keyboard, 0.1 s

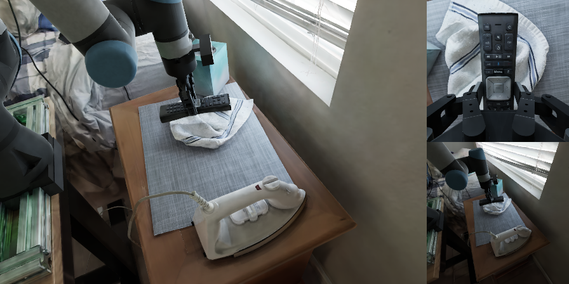R -111 459 554, 5 100 0, 7 0 -100, 44. Camera 554, -9 74 67, 99 12 0

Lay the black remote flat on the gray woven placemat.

> a4 s4 q3 x40
